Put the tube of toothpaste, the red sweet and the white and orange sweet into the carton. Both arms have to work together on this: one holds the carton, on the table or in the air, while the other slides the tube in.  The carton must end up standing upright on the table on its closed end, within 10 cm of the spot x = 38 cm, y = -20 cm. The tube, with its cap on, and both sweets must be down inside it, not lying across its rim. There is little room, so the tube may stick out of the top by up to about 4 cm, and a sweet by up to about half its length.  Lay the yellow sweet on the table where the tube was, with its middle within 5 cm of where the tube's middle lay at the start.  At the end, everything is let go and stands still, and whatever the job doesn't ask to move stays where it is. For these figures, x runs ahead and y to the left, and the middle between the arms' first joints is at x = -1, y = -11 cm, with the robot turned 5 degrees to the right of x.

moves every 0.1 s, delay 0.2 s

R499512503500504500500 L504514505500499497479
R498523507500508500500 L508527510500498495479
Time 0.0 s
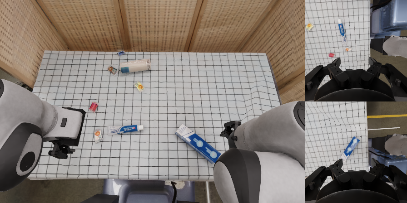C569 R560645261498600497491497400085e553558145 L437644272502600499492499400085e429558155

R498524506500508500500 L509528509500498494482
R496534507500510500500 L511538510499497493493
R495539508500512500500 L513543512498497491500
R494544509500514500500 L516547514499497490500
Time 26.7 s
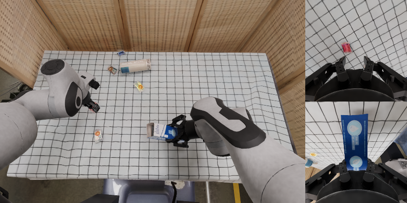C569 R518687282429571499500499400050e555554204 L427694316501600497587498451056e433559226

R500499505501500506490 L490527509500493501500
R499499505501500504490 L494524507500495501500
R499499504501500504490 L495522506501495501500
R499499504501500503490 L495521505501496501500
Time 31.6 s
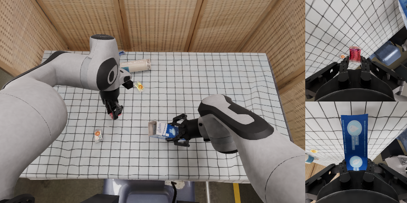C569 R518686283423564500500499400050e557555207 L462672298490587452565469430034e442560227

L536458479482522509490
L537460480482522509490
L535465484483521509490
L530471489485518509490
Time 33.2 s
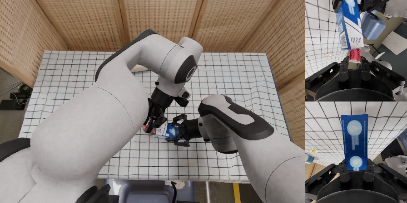C569 R518686283424564500500499400050e557555206 L495658283455563437537449423034e461572237

L495498505500501504490
L494498505500501504490
L494496505501501503490
L494495505501501503490
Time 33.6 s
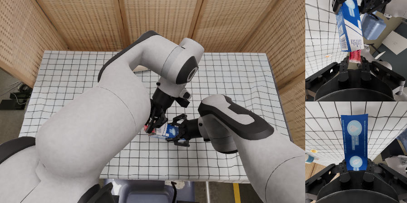C569 R518686283424564500500499400050e557555206 L496659283455563437537449423034e461573238

L494494505501501503490
L494494505501501503490
L494494505501501503490
L494494504501501503490
L495495502
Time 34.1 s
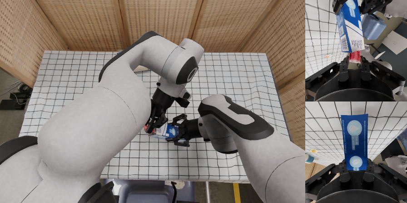C569 R518686283424564500500499400050e557555206 L495659283454563437537449422034e462573238

L496496501
L498498500
hold
hold
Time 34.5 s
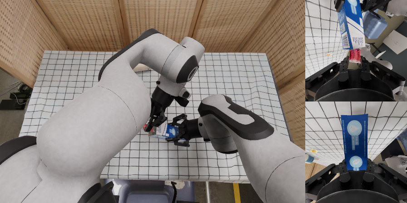C569 R518686283424564500500499400050e557555206 L494657284453562438537450422034e462573238

hold
hold
hold
hold
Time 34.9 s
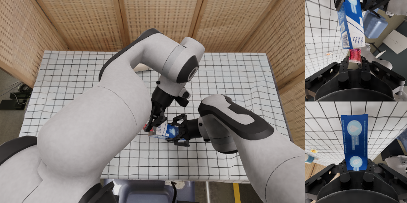C569 R518686283424564500500499400050e557555206 L494657284452562438537450422034e462573238

hold
L502502500
L504503499
L506505499
L507506499
L508507499
L508506499
L507505500
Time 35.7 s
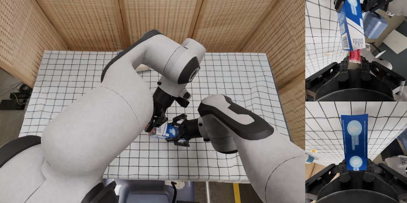C569 R518686283424564500500499400050e557555206 L495659284452562438537450422034e463574238

L506504500
L505503500
L504502500
L503502500500500499522
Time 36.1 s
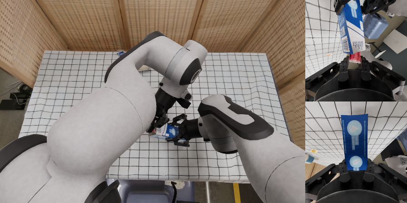C569 R518686283424564500500499400050e557555206 L496660283451561438537450422034e463575239

L503502500500500499522
L503502500500500499522
L503501499500500499515
L503501499500499499506
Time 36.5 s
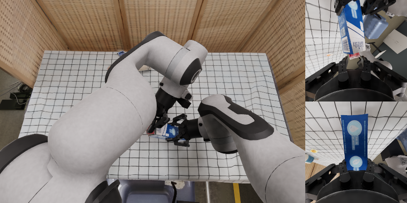C569 R518686283424564500500499400050e557555206 L496660284451561438537451422050e464575239

L502501499
L502501499
hold
hold
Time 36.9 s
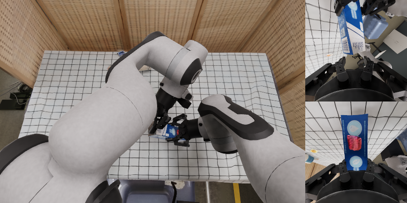C569 R518686283424564500500499400050e557555206 L497660283451561438537450422056e464575239

hold
hold
hold
L488493501
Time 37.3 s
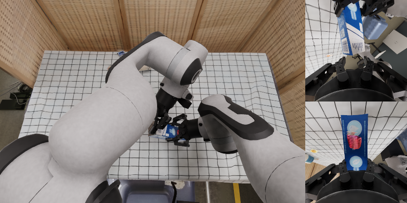C569 R518686283424564500500499400050e557555206 L497660283452562438538450422056e463575239

L477486503
L467488502503493498500
L458490499507487496500
L453498495510482495500
L451505490512478494500
L453511485513477495500
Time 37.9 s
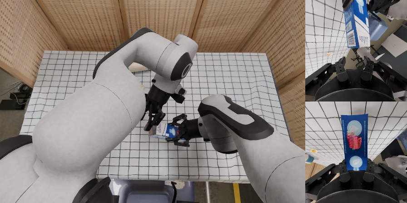C569 R518686283424564500500499400050e557555206 L489659287460566436544453424056e458571237

L455516482514476496500
L458519480514476497500
L460520479514476497500
L460521479514477498500
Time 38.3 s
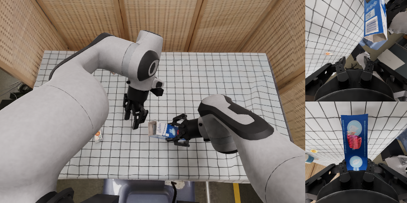C569 R518686283424564500500499400050e557555206 L477664288480576438561460431056e448563230

L461521480515477499500
L461520480515477499500
L462520481515476500500
L462519481515476500500
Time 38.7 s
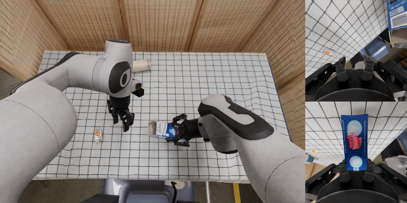C569 R518686283424564500500499400050e557555206 L468671287493583445574467442056e442558223

L463519482515476501500
L463520482515477502500
L464520482515477502500
L466522482514477503500
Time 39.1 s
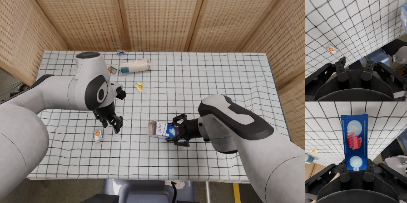C569 R518686283424564500500499400050e557555206 L455679286505591459589477461056e436554214

L468523483514477503500
L471526484514477504500
L473529485514477505500
L477532485513477506500
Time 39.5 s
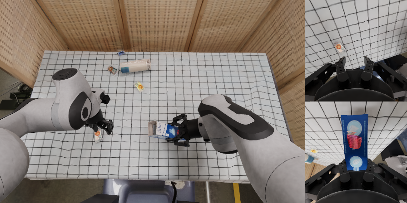C569 R518686283424564500500499400050e557555206 L445688284510596474597485482056e432552208

L480534486512478507500
L484535487511478507500
L488535489510480508500
L491529491507486506500
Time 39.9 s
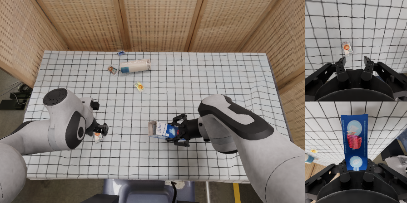C569 R518686283424564500500499400050e557555206 L438697283508599490600493506056e432552208

L494527492504491505500
L497523494503495504500
L498521496502498504500
L499519496502499503500
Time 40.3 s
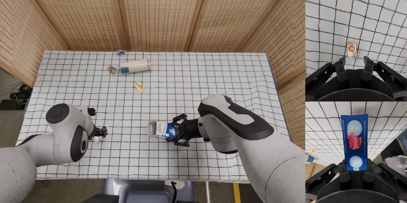C569 R518686283424564500500499400050e557555206 L436705282504600497598496521056e432553212

L500517495
L500515495501500502500
L501514495
L501513495501500502500
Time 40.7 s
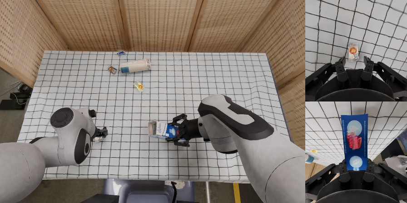C569 R518686283424564500500499400050e557555206 L435710282502600499597498524056e434555217

L501513495
L502510495
L503507495
L503504495
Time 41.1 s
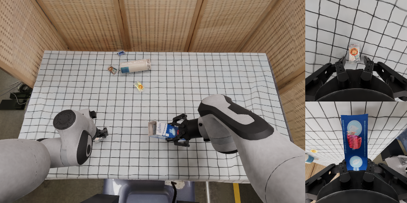C569 R518686283424564500500499400050e557555206 L434713282501600500597499526056e434556220

L503502496
L503501496
L503501496
L502501496
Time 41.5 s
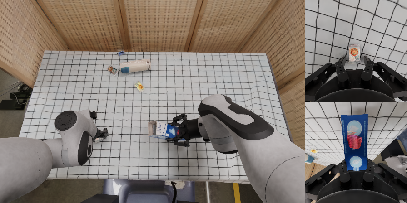C569 R518686283424564500500499400050e557555206 L434713282501600500597499526056e435557221

L501501497
hold
hold
hold
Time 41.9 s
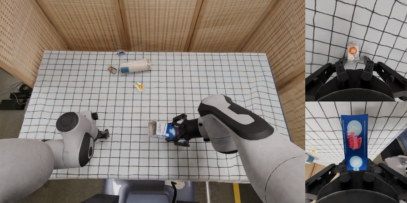C569 R518686283424564500500499400050e557555206 L435714281501600500597500525056e435557221

hold
hold
hold
hold
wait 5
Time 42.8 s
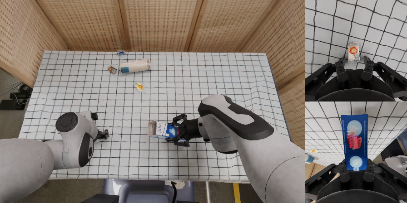C569 R518686283424564500500499400050e557555206 L435714281500600500597500524056e435557221

L500499500500500500460
L500499500500500500460
L500499500500500500460
L500499500500500500460
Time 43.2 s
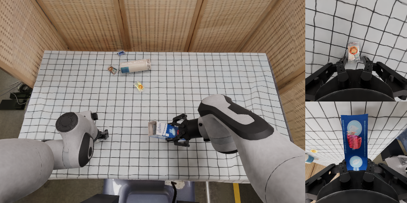C569 R518686283424564500500499400050e557555206 L435714281500600500597500524047e435557221

L502500500500500500464
L502500500500500500465
L501500500499500500465
hold
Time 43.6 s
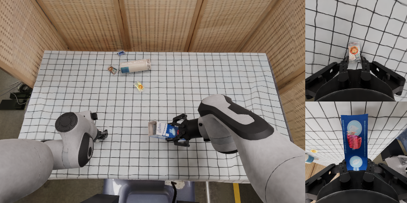C569 R518686283424564500500499400050e557555206 L435714281500600500597500524035e435556221

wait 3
L503486500
L506472500499501499490
L510460500496508496490
L513452500494514493490
L516450500492520491490
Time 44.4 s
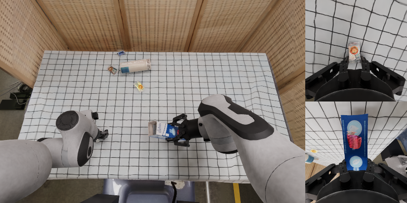C569 R518686283424564500500499400050e557555206 L436710281501600497598500521034e434555217

L518451500492522490490
L522455500491523490490
L525458500490523490490
L529461500489524490490
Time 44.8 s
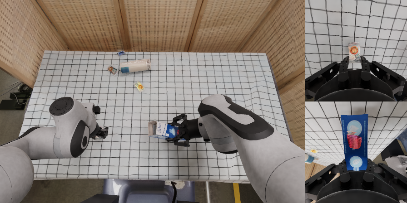C569 R518686283424564500500499400050e557555206 L440697281506599487600494501034e432552207

L531463501488524490490
L533465502487524491490
L535467503487524492490
L536469504486524493490
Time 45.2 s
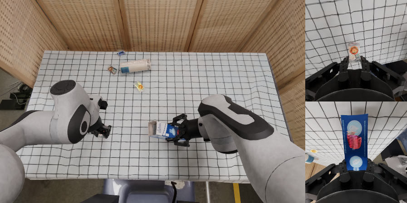C569 R518686283424564500500499400050e557555206 L447687281508597475597487481034e432551204

L536471505486524493490
L536473506485524494490
L535474507485524495490
L535474507484524496490
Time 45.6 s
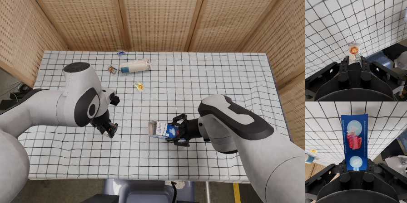C569 R518686283424564500500499400050e557555206 L455676280504592462589479460034e434552206

L534474508484525497490
L532474509484525499490
L531474509485526500490
L531474510485526500490
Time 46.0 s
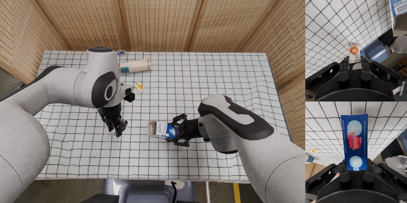C569 R518686283424564500500499400050e557555206 L465667280496586449577470444034e438554213

L531473510485526501490
L532473510484526502490
L533474510484526503490
L534478511485524503490
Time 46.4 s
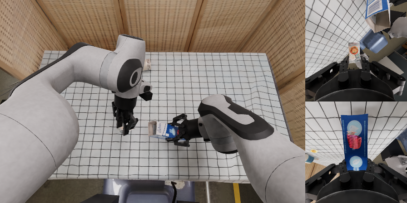C569 R518686283424564500500499400050e557555206 L474658281480578440562463431034e445557220

L534483511486523503490
L525490510489516502490
L522498510490514501490
L519503509491513501490
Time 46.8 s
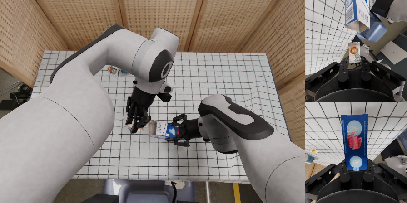C569 R518686283424564500500499400050e557555206 L483650281462569438547456423034e452563228

L514504508492510501490
L514507506494507500490
L513508505496504499490
L510507504497503498490
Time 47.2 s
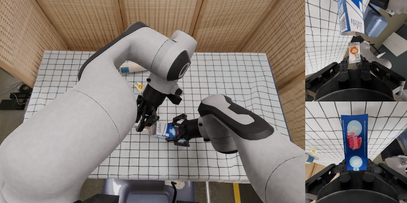C569 R518686283424564500500499400050e557555206 L488651283453563438540453421034e458568233

L508506503497502498490
L508506502498502498490
L507505502498502498490
L508505502498502498490
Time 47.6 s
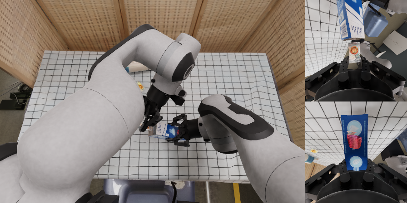C569 R518686283424564500500499400050e557555206 L490653283452562438539452421034e460570235

L508507502498501498490
L508507502
L507508502
L507506502
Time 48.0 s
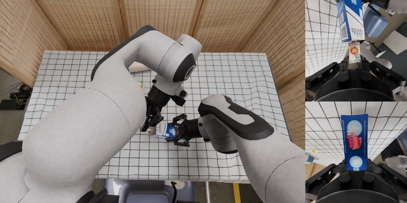C569 R518686283424564500500499400050e557555206 L491654283452562438539452422034e460571236

L507505502
L507503501
L507503501
L506503501
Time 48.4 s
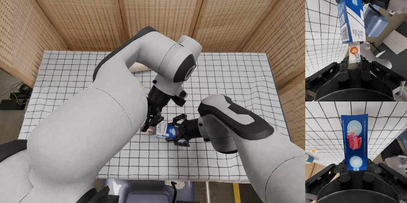C569 R518686283424564500500499400050e557555206 L491655283452562438539451422034e461571236

L506503501
L504502501
L502502501
hold
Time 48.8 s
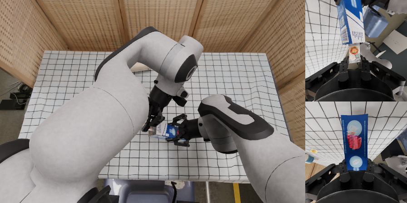C569 R518686283424564500500499400050e557555206 L492655284452562438538451422034e461572237

hold
hold
hold
hold
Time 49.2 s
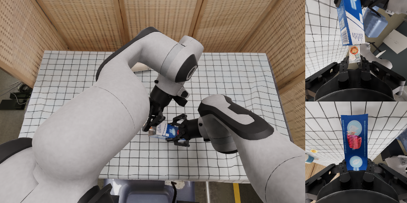C569 R518686283424564500500499400050e557555206 L492656284452562438537450422034e461572237

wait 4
L503502499
L506505499
L508509500
L510512500
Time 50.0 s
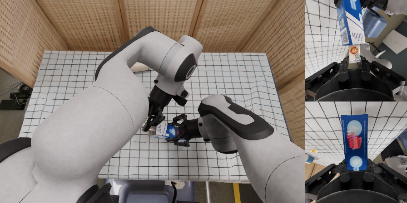C569 R518686283424564500500499400050e557555206 L493656284453562437537450422034e461572237

L511512501
L511512501
L509509502
L508507502
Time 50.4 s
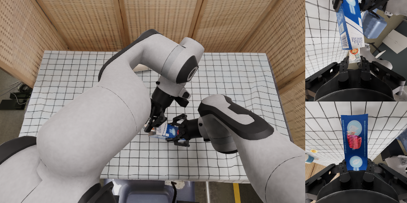C569 R518686283424564500500499400050e557555206 L495658283453562437536449422034e462573238

L506504501
L505503501
L504502501502499502522
L504502501502499502522
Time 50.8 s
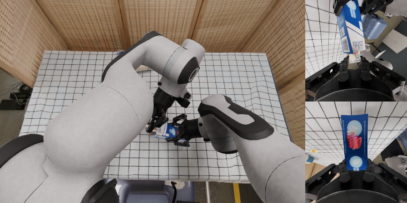C569 R518686283424564500500499400050e557555206 L496660284453562437536448422034e463575239

L503502500502499502522
L503502500502499503515
L503502500501499502505
L502502501
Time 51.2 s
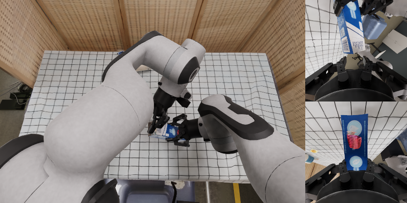C569 R518686283424564500500499400050e557555206 L496660284453562437536449422056e463575239

hold
hold
L498499501
L498499500
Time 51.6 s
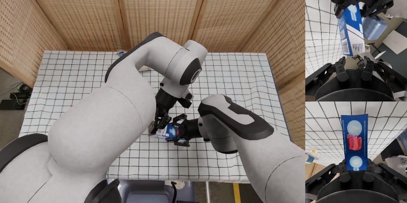C569 R518686283424564500500499400050e557555206 L497660283453562437537450422056e463575239

L499498500
hold
L491491503
L482484507
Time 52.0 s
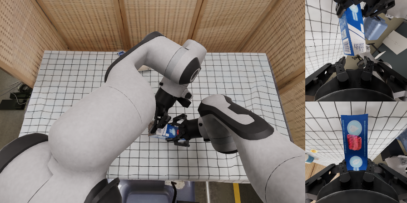C569 R518686283424564500500499400050e557555206 L497660284453562437538450422056e463575239

L476487519503507498500
L472491530506513495500
R500499501500500503490 L475501539509518493500
R500499501500500505490 L480510543511521491500
R500499501500500505490 L485511533509518492500
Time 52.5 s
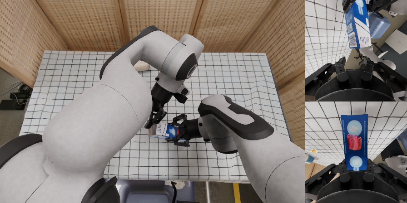C569 R518686283423564500500499400050e557555207 L492659292451566444531453417056e462575239

R500500502500501507490 L486515532508519492500
R499500504500501509490 L486518532508520491500
R499499505500502509490 L486516527507518492500
R499500506500502511490 L485516529506518491500
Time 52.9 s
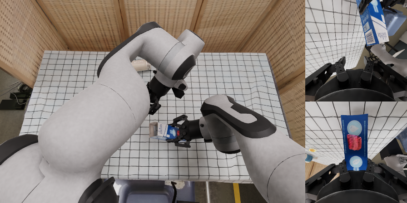C569 R518686282421561498501499400050e558555208 L491663303449574457515459410056e462574239

R499500506500502512490 L485517532506520490500
R499500506501502511490 L486514527506518491500
R500500507501502512490 L487515529506519490500
R500500507500502512490 L487516530506520489500
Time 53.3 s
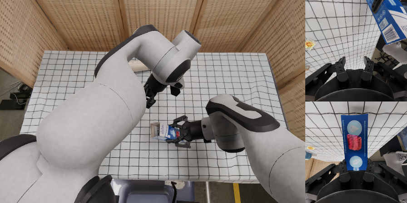C569 R518686281416554498502499400050e560557211 L489670313451582470498465406056e460574239

R499500507500502511490 L489513525505518491500
R500501507500502512490 L488514527504519490500
R499501507500502513490 L489516530504521489500
R499500507500502511490 L491514525503519491500
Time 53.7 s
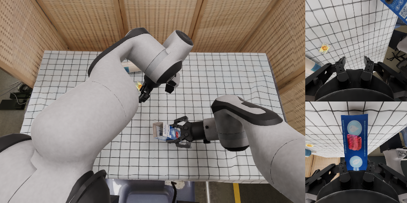C569 R518686281410544498502499400050e563559216 L487676325457589483479472406056e458573240

R500501507500503511490 L490516527503519490500
R500501507500503512490 L492519530503521489500
R499500507500502511490 L494518526502518490500
R500501507500502512490 L494523528501519490500
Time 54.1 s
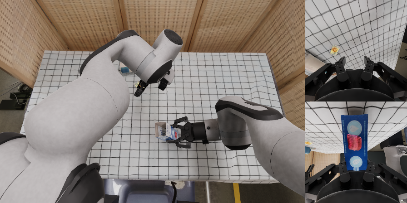C569 R517686281406534498502499400050e565562221 L486681335465594493461479410056e455574242

R500501507500502513490 L495527529501521488500
R500501507500502511490 L498524524500518490500
R500502507500503512490 L498529522499518489500
R500502507500503512490 L500534522499519487500
